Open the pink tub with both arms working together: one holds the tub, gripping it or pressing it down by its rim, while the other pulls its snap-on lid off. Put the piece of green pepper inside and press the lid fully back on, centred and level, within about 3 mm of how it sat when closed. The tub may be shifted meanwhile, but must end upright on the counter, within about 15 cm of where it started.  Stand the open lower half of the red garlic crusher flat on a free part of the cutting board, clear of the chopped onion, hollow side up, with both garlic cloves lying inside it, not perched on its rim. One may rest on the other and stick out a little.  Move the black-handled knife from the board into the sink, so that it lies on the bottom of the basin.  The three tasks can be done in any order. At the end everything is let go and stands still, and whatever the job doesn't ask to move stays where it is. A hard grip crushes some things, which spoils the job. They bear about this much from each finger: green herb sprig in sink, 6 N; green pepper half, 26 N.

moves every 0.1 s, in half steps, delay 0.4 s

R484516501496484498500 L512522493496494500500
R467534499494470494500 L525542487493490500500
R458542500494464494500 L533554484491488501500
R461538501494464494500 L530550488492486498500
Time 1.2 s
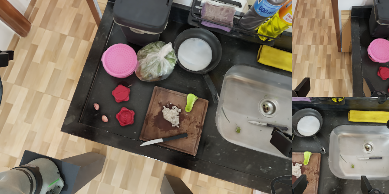C578 R582620253512590542596500472088e528569114 L410617305514588545596500471088e385569157

R462538500494466494500 L529548487492486498500
R462540500494466494500 L530548488493488500500
R463540502494464494500 L532550487493488500500
R463538502494464494500 L532550487490488499500
R463538502493464493500 L532550487490488499500
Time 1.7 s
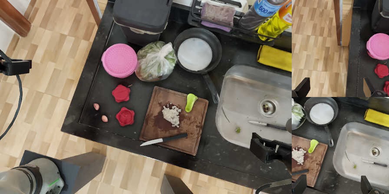C578 R572629252505592539600493504088e534570112 L417629301510591539598497482088e387568158

R462540503493466493500 L532548487493488500500
R462540503492466495460 L531550486493486500460
R462540503492464495460 L531552486493486500460
R464538503494464494460 L530550488492488498460
R463538502494466494460 L532550487492488498460
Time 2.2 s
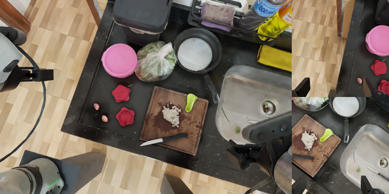C578 R562640252499594533592488537088e543568113 L425642297506595532600496494088e390563162

R463540502494466494461 L531550486490488499467
R462540503493466493471 L534548486491488501477
R463540504493466493481 L532548487493488500487
R462538503494464494491 L532548487493488500500
R463538502492464495500 L531550486492486498500
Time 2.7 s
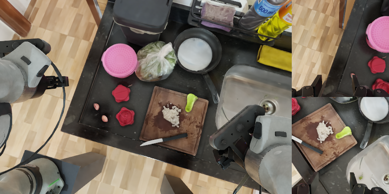C578 R552650252494597525574487566045e552564118 L432656293503597525600495506044e393558169

R463540502492466495500 L532552487492486498500
R463540504494466494500 L532550487492488498500
R463538504494464494500 L534550486491488501500
R463540502493464493500 L532550487491488501500
R467542504493466493500 L529552489492488498500
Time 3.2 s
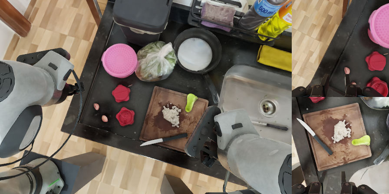C578 R542660252493598516548489587026e558557129 L440669289501599517598496518031e397551181

R470544505494466494500 L524554492492488498500
R474546504492466495500e502474576 L521556492492488498500
R488528503496480498500 L515532498496492500500
R493526504496484498500 L507528500496494500500
R498528501497478495500 L503530501496492500500
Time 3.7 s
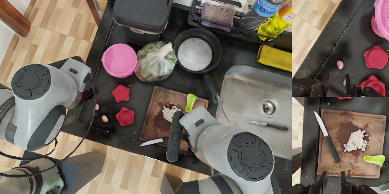C578 R532671252495600508515492599026e560549144 L447682285500600508595497530031e404545196

R496536500495478496500 L504540500494492499500
R497520507499490498500 L503522505
R500512504497492499500 L501514502498496501500
R500514500496488498500 L502514499
R500520500496488498500 L500520500497496502500
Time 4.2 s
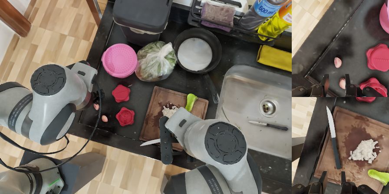C578 R530680252498600503494497600026e559545156 L449692284500600503593498537031e408543209

R500516504499492498500 L502518503
R501514502499492498500 L501514502497498499500
R500514500499490498500 L503514501
R499514503499492498500 L501514502497496499500
R499510503500494500500 L502512503
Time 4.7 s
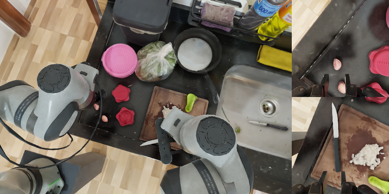C578 R530683252499600501486499599026e557544163 L449696284500600501592500540031e410543218

R501504502 L501506502
hold
hold
hold
hold
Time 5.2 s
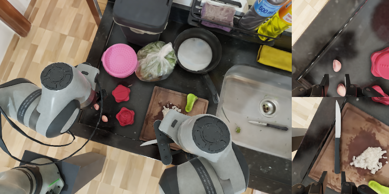C578 R530686252500600500480500598026e556543167 L449699284500600499591500542031e411544224

R487508498 L497522502502496499500
R475516497 L492544503502492499500
R466522495 L492560503500490500500
R467520497 L494556506500490500500
R482532497 L499540506
R493546500 L499532503
R501558502 L501518502
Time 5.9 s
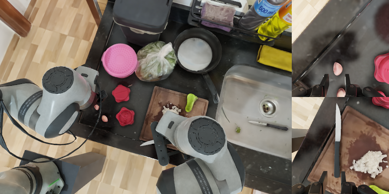C578 R526689251500600500479500598026e554543171 L448706283500600500589500546031e411545232

R498554504 L502512503
R499550503 L499506503500500500469
R499550503 L501504502500500500469
R499542503 L501502502500500500472
R498532504 L499500503500500500482
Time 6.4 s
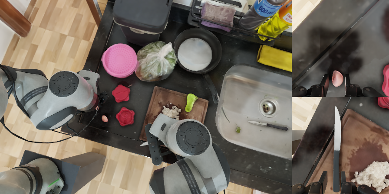C578 R524699250500600500480500598026e546543183 L448713284500600500588500548031e410549246

R498518504 L498502501500500500483
R498514501 L498502501498500501483
R498508501500500500474 L500472500
R498502501500500500474 L502442499
R499500503500502500477 L515436491500512500490
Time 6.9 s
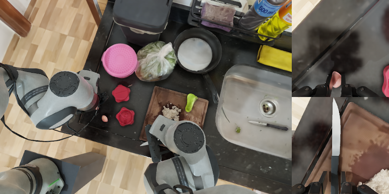C578 R524709251500600500480500598026e538546194 L448714284500600500588500548018e410548243

R498500501499502498486 L535454476500520500490
R500486500499500498486 L557484474499522498490
R500472500500500500486 L554496481498524501490
R503444501 L548502482498520501490
R505432497 L542502484498514501490
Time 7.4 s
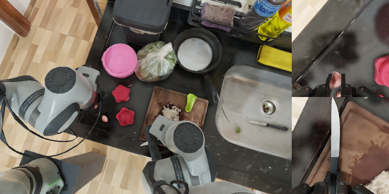C578 R523709251500600500480500598014e538546193 L452703282500600500591500541018e411545232

R506424499 L535500485500514500490
R503458498 L520500490500508500490
R520468506 L530500488500512500490
R540466515499504498490 L543500483500520500490
R536464513 L540500485500514500490
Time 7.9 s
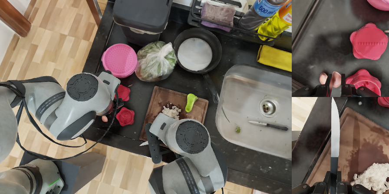C578 R524696251499600501480499598014e548543182 L464703278500600500597500524018e413545231

R538474512500512500490 L535500485499512503490
R546490517499522498490 L542502484501520502490
R563484527499524498490 L553516479500524500490
R561480526499524498490 L538530486498522501490
R532488513500514500490 L513526499498512501490
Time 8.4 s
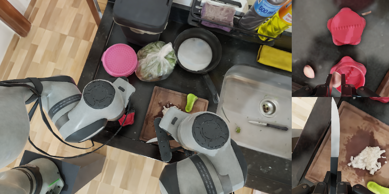C578 R530688253500600500485500599014e555543171 L473703274500600500599500511018e415547236

R529490508500510500490 L507508503
R530488510500514500490 L496496500
R540486515500516500490 L496498498
R521492508500508500490
R515496505500506500490
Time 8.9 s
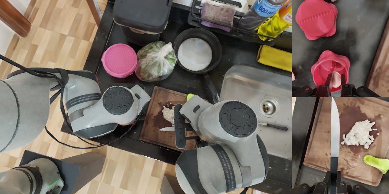C578 R542685258500600500502500600014e556543169 L481707271500600499600500496018e418550244

R516494507500508500490
R520492509499508498490
R515494505499506498490
R512496504500506500490
R515498505500506500490
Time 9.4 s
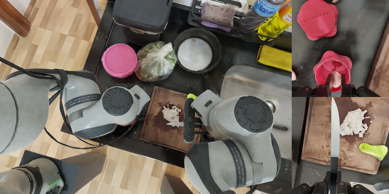C578 R549682261500600500512500599014e557543169 L481707271500600499600500496018e418550243

R514496508500506500490
R510496505
R507498503
hold
hold
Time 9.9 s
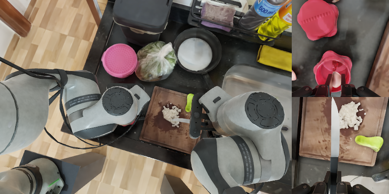C578 R553681262500600500517500599014e557543168 L481707271500600499600500496018e418550243

hold
R522506505500518500490 L504500502
R544510510500536500490 L506498506
R554512516500538500490 L505500504500500500517
R547510515500536500490 L502502499500500500517
R546508514500538500490 L501502497500500500517
R550510512500538500490 L502502499500500500509
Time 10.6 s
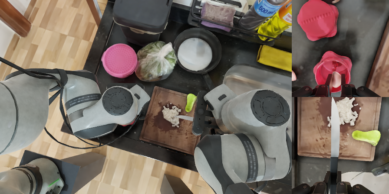C578 R558682263500600500531500595014e556543170 L481706272500600500600500496018e418550243

R550510512500538500490 L493480500500486500500
R549512514500538500490 L483458499500472500500
R549510514499536498490 L460460496501470502500
R549510514500536500490 L446480493500470500500
R549510514502538499490 L445500494499468498500
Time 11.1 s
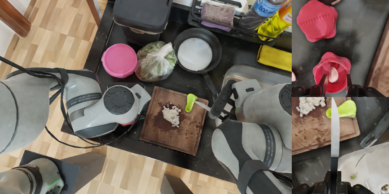C578 R571684266500600500562500578014e555543178 L482706272500600499600500501034e417549240

R549512514502538499490 L444500501501470497500
R546518514499538498490 L447498498500470500500
R544520515500536500490 L447498498500470500500
R543528513500536500490 L447500498500470500500
R540532511500538500490 L447500498500470500500
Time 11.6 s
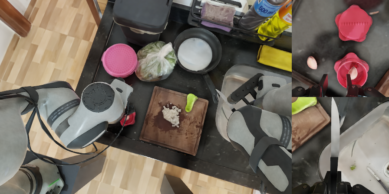C578 R585687269500600500586500552014e554544187 L469700272500600499595500531034e414545225

R532540511500538500490 L468500498502482499500
R526544512502538499490 L492498498
R519550507502538499490 L506500499
R513550506500536500490 L500500500
R507552507500536500490
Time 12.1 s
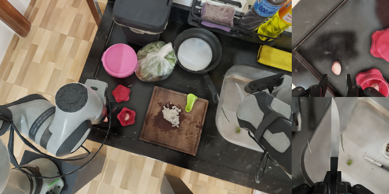C578 R595694272500600499598500519014e552548200 L456700272500600499584500554034e413544217

R504552507500538500490
R500554504500534500490
R499554503502528499490
R500552504503514501490
R499554503
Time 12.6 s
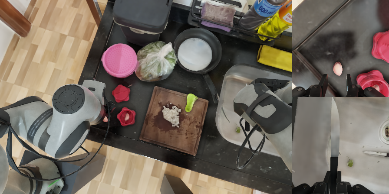C578 R599707273500600499599500483014e550555215 L457700272501600500584500554034e413544216

R500552504
R500554504
R498554504
R500554504
R502552503
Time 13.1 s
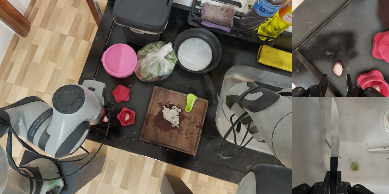C578 R599721273499600500596500471014e552563226 L457700272501600500584500554034e413544216

R500552504
R500554504
R500554504
R502532503
R500524504
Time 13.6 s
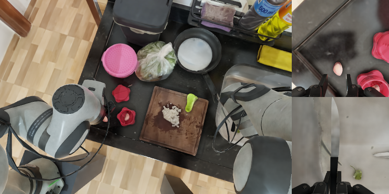C578 R598735273499600500596500472014e556572234 L457700272501600500584500554034e413544216

R498524504
R498532501e525524510
R503524501
R502514503
R499512503
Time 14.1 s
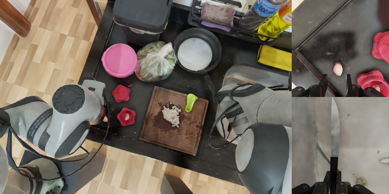C578 R598744273499600500596501472014e561579239 L457700272501600500584500554034e413544216

R497518502
R499516503
R500512504
R501510502
R501512502
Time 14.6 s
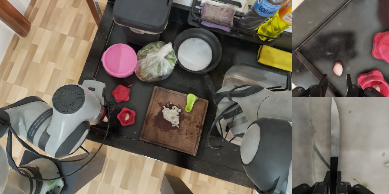C578 R598750273499600500596500472014e564584241 L457700272501600500584500554034e413544216

R501508502
R499502503
hold
hold
hold
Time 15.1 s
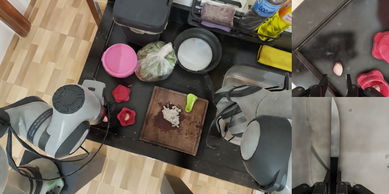C578 R599753273499600500596500472014e565586242 L457700272501600500584500554034e413544216

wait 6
R500500500500500500514 L501520497500496500500
R500500500500500500513 L501540497500490500500
R500500500500500500513 L502554499500488500500
R500500500500500500505 L501550502500488500500
R500480500 L502538503500494500500
R500460500 L502532503e497520568
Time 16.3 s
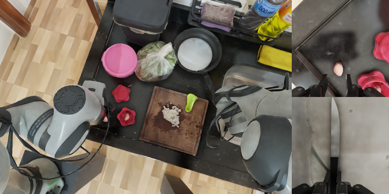C578 R598752273500600500596500471022e565586241 L457704271500600500582500557034e413545222

R499436498 L501520502
R498430497 L501508502
R500434496 L499502503
R500436496 L499502503503500501465
R501434497 L501502502500500500465
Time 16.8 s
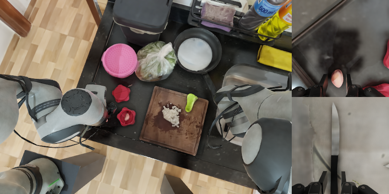C578 R599745274499600501596501471027e563580239 L457714271501600499580500560034e412548243

R499434498 L500500500500500500469
R498432497 L498500501500498500479
R500432496 L498500501500500500480
R500434496 L500500500500500500480
R498422497 L500472500500504500480
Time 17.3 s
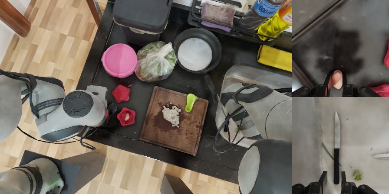C578 R599727274499600501596501472027e556567229 L457714271500600499580500560020e413549244

R500410496 L500446500500508500490
R500408496 L504442502501518502490
R501420494 L517452497501526502490e519482394
R503438493 L528464497498526501490e513492431
R498438497 L533482503498524501490
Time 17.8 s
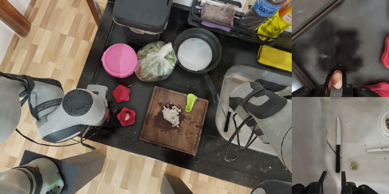C578 R598708274500600501596501472027e551556216 L458710272501600499581499559020e413548239

R498434497 L535498507497524499490
R501436494 L537502507499522498490
R502462496 L522500505500512500490
R503490498 L525498503501516502490
R502506499 L530500503500522500490
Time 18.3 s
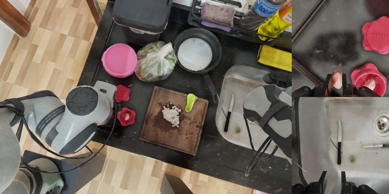C578 R598689274499600501596501472027e552547199 L464703272500600500592500538020e415545224

L537500507499520498490
L520502506500512500490
L512508504500510500490
L512510500500512500490
L513512502500512500490
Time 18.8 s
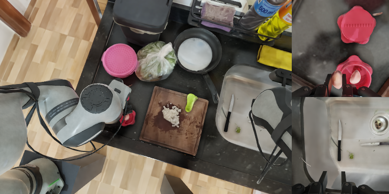C578 R598685273499600500596501472027e554545192 L472703273501600500598500522020e414546233

L512510504500510500490
L511510503500510500490
L511512503500510500490
L508508502500508500490
L506504501
